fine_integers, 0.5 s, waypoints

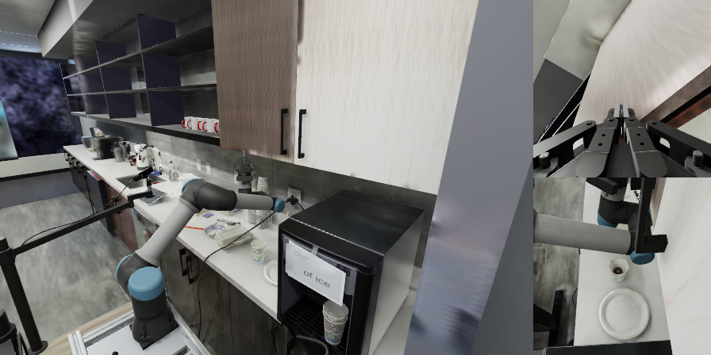R 657 200 604, 24 28 93, 77 -64 0, 1. Camera -248 -848 890, 69 66 -29, 69 -72 0
65719,20034,60375,-4324,-2000,-22333,114

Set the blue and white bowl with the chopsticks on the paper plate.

63096,19928,59317,-4335,-1978,-22353,7
